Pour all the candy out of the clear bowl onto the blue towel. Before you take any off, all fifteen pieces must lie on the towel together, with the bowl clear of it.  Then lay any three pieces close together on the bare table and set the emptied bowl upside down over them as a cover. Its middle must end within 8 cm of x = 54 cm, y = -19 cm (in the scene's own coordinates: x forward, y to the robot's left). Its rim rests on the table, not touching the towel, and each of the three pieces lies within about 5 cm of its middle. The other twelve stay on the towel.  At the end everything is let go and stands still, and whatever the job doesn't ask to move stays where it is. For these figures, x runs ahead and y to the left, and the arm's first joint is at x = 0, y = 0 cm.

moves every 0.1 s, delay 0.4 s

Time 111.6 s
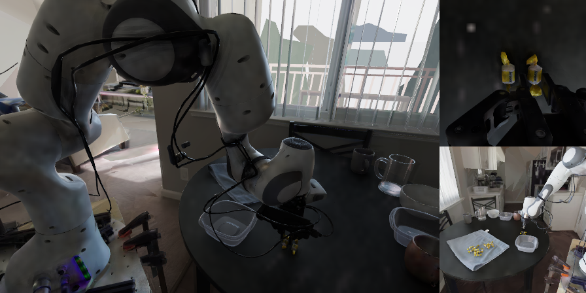C523 R557639387509599512419500558022e481494341

hold
hold
hold
hold
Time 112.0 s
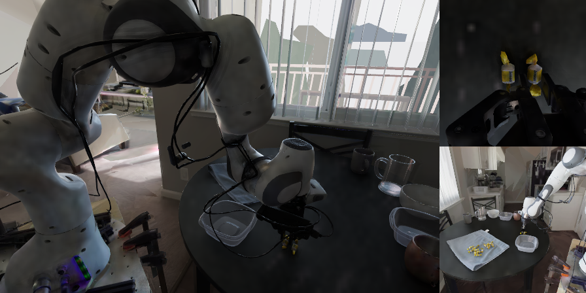C523 R557640388509599512419500558022e481494341

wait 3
R500483500
R500467500
R495452514499506501500
R487442526498512502500
R475453547497520504500
R466468562496526506500
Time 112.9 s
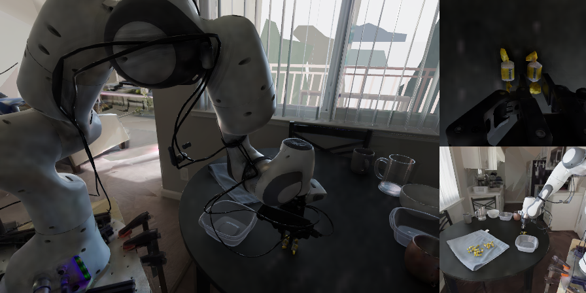C523 R558639389510599514418500558022e481493341

R462482571495529506500
R463491573495531506500
R468494570495533505505
R474494568495534505505
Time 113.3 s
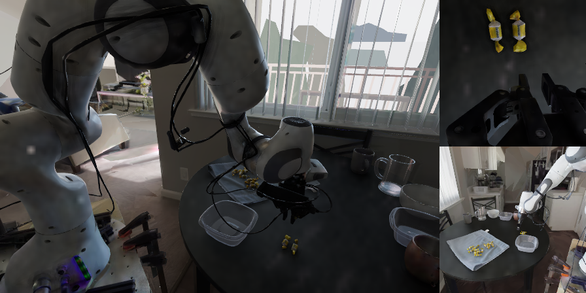C523 R559626400512598515425499566022e477488345

R479493567495534505505
R481493568495534504500
R482495570496534504500
R481498573496534505500
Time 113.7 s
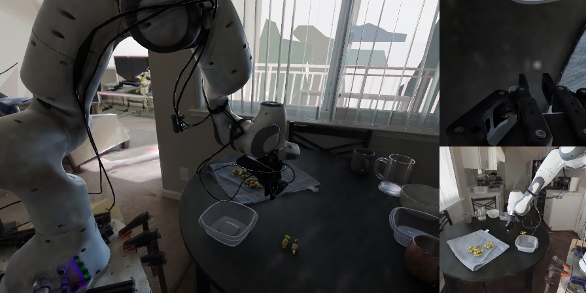C523 R548624427511599511445496584025e475485362

R481501574496534505500
R483503575496534505500
R486504568497531504500
R488505560497528504500
